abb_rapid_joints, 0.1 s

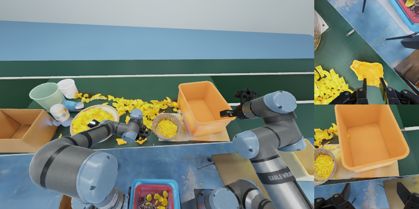R joints -72 -54 -112 -79 81 16, 372 -401 428, 46 -1 -89, -1 -100 1, 88. L joints -101 -97 -127 -47 90 116, 399 128 63, -1 0 -100, -80 60 1, 28. Camera -64 11 995, 66 -1 -75, 3 -100 3
T_ROB_R: MoveAbsJ [-72.3,-53.8,-111.6,-78.5,81.5,15.9], vmax, fine, tool0;
T_ROB_R: g_MoveTo 87.6;
T_ROB_L: MoveAbsJ [-101.2,-96.7,-126.7,-46.8,90.1,115.7], vmax, fine, tool0;
T_ROB_L: g_MoveTo 27.8;

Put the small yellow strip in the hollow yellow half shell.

T_ROB_L: MoveAbsJ [-102.4,-98.5,-127.7,-43.9,90.1,131.4], vmax, fine, tool0;
T_ROB_L: g_MoveTo 0.2;
